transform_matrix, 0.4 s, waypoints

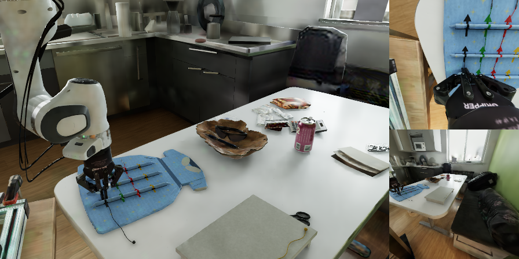R 278 235 20, 0 0 -100, 99 11 0, 7. Camera 277 -510 572, 32 84 -44, 93 -36 0
matrix: -0.109 0.994 0.003 0.278 0.994 0.109 -0.002 0.235 -0.003 0.002 -1.000 0.020; gripper: 0.007

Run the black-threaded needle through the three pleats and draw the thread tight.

matrix: -0.110 0.994 0.003 0.277 0.994 0.110 -0.002 0.241 -0.002 0.003 -1.000 0.017; gripper: 0.000
